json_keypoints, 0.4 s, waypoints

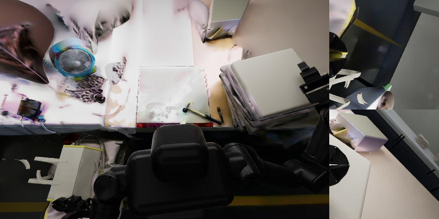R 419 -669 409, 84 -32 -43, -53 -65 -54, 0. L -81 640 73, 17 96 -21, 92 -8 38, 9. Camera 13 43 1080, 35 -4 -94, -11 -99 0
{"right": {"points": [318.2, -630.1, 460.5, 424.8, -662.5, 414.6, 414.2, -675.6, 403.8]}, "left": {"points": [-102.4, 524.2, 98.9, -67.9, 638.4, 79.0, -95.0, 640.9, 67.9]}}

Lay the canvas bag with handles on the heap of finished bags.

{"right": {"points": [344.9, -673.3, 462.8, 441.1, -721.1, 408.6, 427.9, -732.6, 398.9]}, "left": {"points": [-141.2, 532.5, 35.2, -117.8, 647.2, 6.9, -137.3, 648.3, 2.4]}}
